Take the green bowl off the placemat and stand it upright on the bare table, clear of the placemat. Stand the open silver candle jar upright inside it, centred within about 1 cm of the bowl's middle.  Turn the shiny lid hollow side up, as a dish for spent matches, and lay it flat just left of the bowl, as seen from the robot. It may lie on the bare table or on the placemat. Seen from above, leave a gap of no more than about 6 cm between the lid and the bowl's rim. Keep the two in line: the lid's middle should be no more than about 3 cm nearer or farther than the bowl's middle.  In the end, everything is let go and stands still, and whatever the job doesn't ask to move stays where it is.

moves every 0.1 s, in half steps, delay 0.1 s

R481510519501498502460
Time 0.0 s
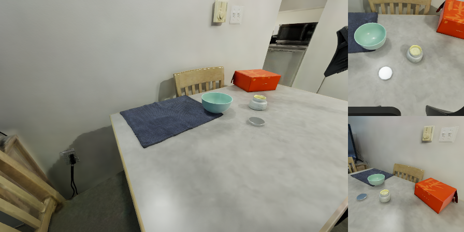C530 R619527361467568565589499546074

R460522541500498504461
R464522539499498503475
R453528547499496503500
R447526550501496506510
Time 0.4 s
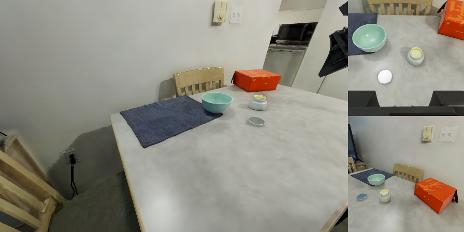C530 R616530366467569565589499546032

R437522560504496507500
R432528565503496510500
R428530565503494510500
R429528562503494510500
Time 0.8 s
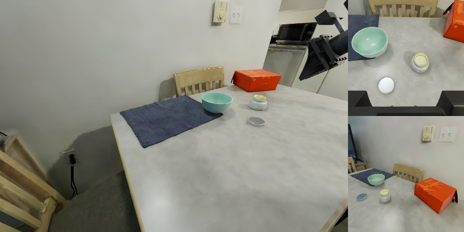C530 R609534375465568565588500547035

R427528563503494510500
R427528563503494510500
R429530562501494511500
R428534560501494511500
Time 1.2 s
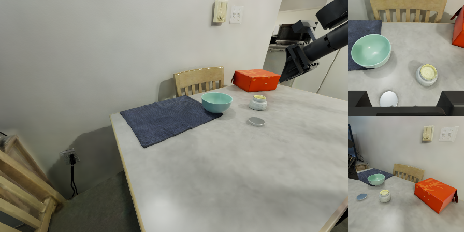C530 R599539385462566565587502549035

R427536559500494509500
R428536556500494509500
R428536556500492509500
R429538558498492510500
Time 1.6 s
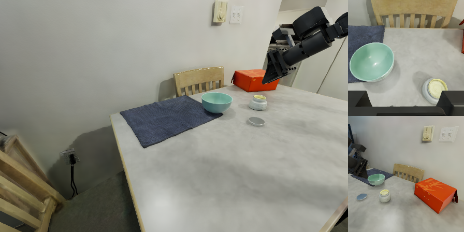C530 R590544395458564564586504551035

R432540556497494508500
R429544555497494508500
R429546551497492506500
R433546544497492506500
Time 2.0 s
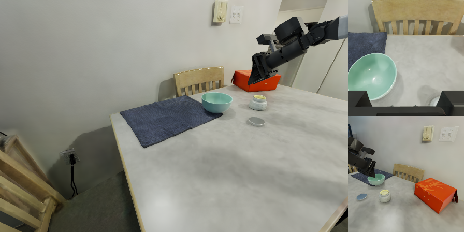C530 R581548406455561564584507553035

R450538529496494505500
R458538520496494505500
R462534518495496503500
R460534519495496503500
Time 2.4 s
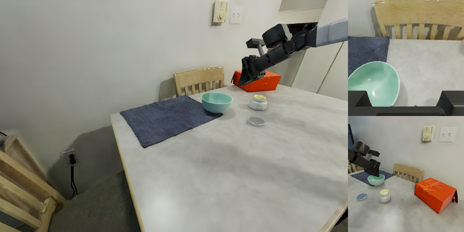C530 R574551412452560564583508555035

R464538514492496502500
R472542503491496500500
R477546499488496499500
R480546497488496499500
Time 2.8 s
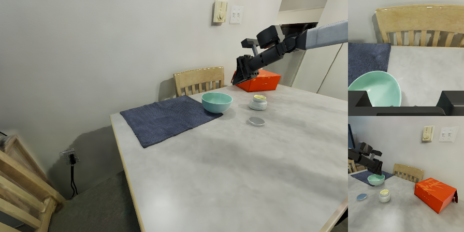C530 R570551417450557565582509556035

R480546497487496498500
R481548494487496498500
R483546493489496497500
R487546489489496497500
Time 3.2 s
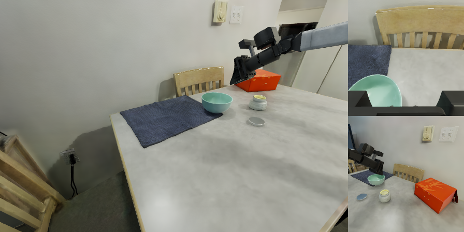C530 R568552420449556565582510556035

R490546485488496495500
R490542485489496497500
R490540485489496497500
R492540484489496497500
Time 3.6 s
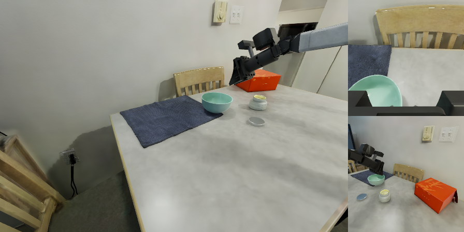C530 R567552420448556565582510557035

R492540484489498497500
R493538486489498497500
R496528488491498496500
R499514494
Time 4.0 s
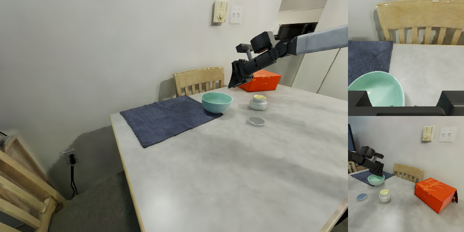C530 R566557418448559562581511557035

hold
R502488504
R502488504
R502492504
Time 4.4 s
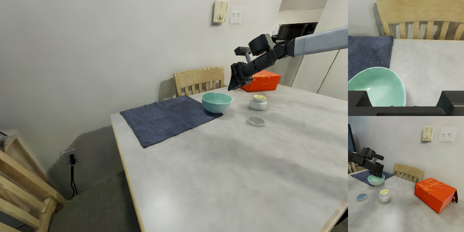C530 R566559417449561560581511557035

R502492504
R502492504
R502492504
R502492504
R501492502
R501492502
R501492502
R498492501
R498492501
R498494501
R501494502
R501494502
R489510510
R482524516
R482528518
R484556517
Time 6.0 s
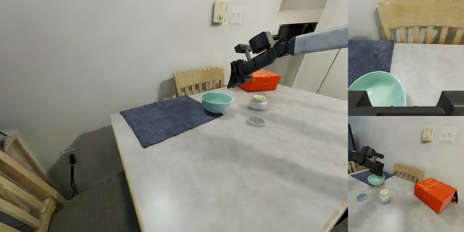C530 R565555419448558562581511558035

R488578511493502495500
R487582509491502496500
R489576508493502495500
R491556505
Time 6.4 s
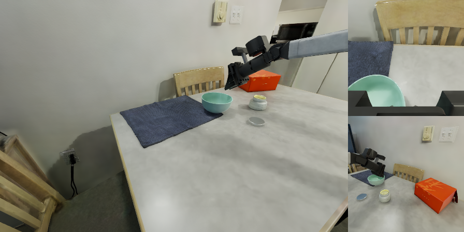C530 R563560422448559562581511558035

R491546505
R489544506
R488548506
R488556506
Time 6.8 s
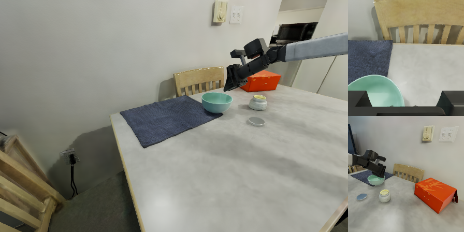C530 R562561423448558562581512558035

R490560503494500497500
R494556501494500497500
R495548498
R496542497
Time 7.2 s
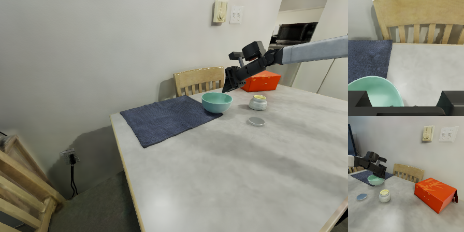C530 R561564424448558562581512558035

R496540497
R496542497
R498544496
R498540496
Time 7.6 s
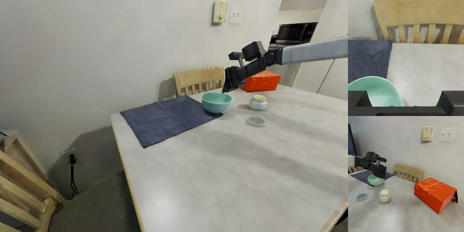C530 R561565424448559562581512558035

R498530496
R499514498
hold
R500494500
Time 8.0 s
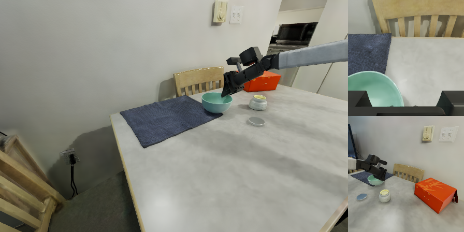C530 R561570423448561560581512557035

R501496502
R500496500
R501496502
R500496500
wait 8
R502498499500500500465
R502498499500500500465
R500498500500500500478
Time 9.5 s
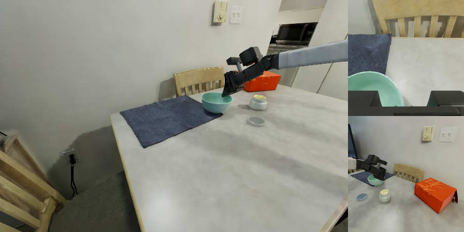C530 R561570423448561560581512557013

hold
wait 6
R517480493500504500497
R533460490500506500497
R560430480502510499497
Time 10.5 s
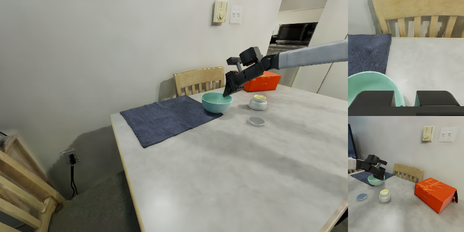C530 R561569423449561560581512557003

R577400478503514501497
R595376479505518502497
R605358486507520505497
R604374484507520505497
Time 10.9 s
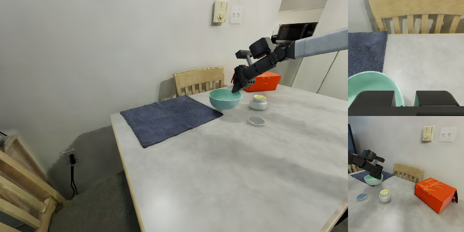C530 R571559417453563562584511553003

R598406480505520504497
R590440473499518503497
R562474476496512502497
R564488476496512502497
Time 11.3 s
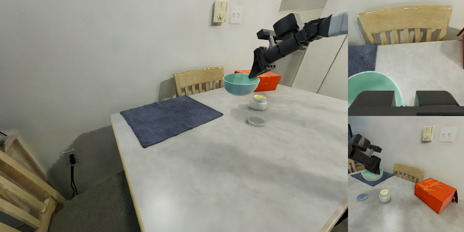C530 R586543415459559569589510544003

R575490474496514502497
R589482472499516503497
R570466486505514506497
R569460489508516507497
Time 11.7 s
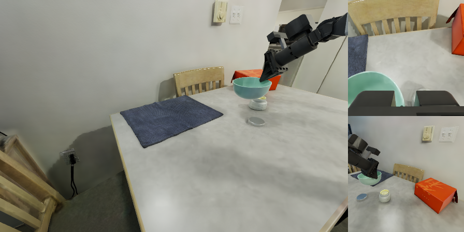C530 R597546409465564568592510538003

R569464489511516508497
R580474481508516507497
R566478488507514505497
R568476492508514507497
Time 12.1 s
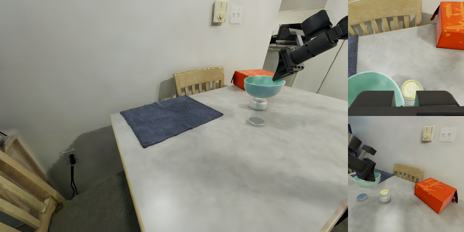C530 R609544405470564571594510531003

R567476490510514506497
R577480480508514507497
R565478486508512507497
R562484490510512506497
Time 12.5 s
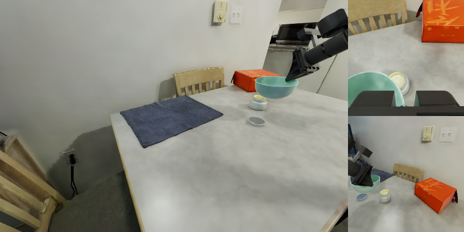C530 R621544401476564573597510523003

R562494488510510506497
R571508481507510505497
R559504487507508505497
R553512493509508504497
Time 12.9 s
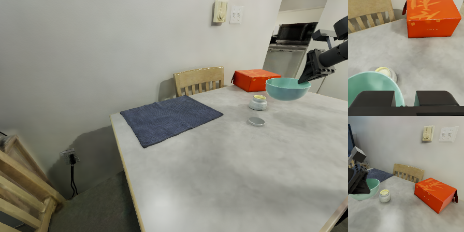C530 R632547398482564575598510515003

R545520495512506505497
R551532489511506503497
R542522494511504503497
R540524499513504502497
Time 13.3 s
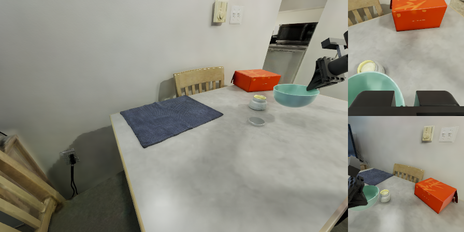C530 R641554394486565575599511509003

R536524504515502503497
R539530502515502503497
R530516505513500504497
R523510509513500502497
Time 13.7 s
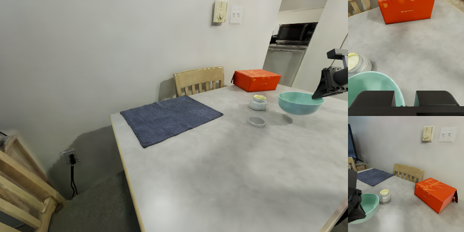C530 R648562391490565575599511504003

R515506512515498503497
R518512509513498502497
R520520503508498503497
R515514503508498503497
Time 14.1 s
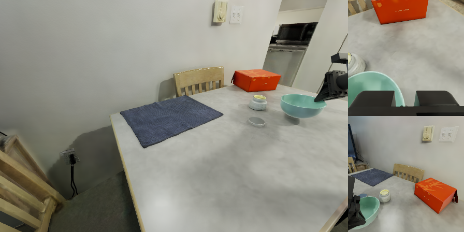C530 R651565391491562578599511503003

R510512506508498503497
R507516505505498502497
R509518504
R511520503
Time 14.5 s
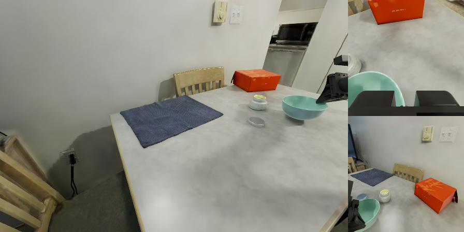C530 R653566391492561579599511502003

R512522501
R509520500
R505514502
R502510504
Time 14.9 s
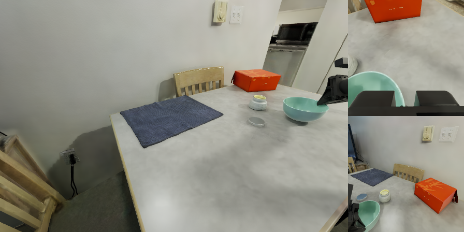C530 R655568390492561579599511501003

R500506504
R499508503
R501508502
R500508500
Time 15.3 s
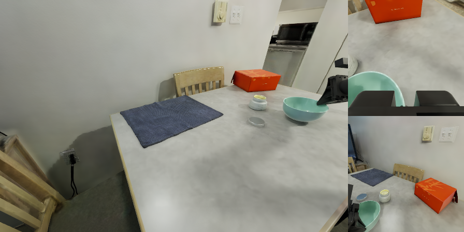C530 R655569391492560579599511502003

R500506500
hold
hold
R501504497
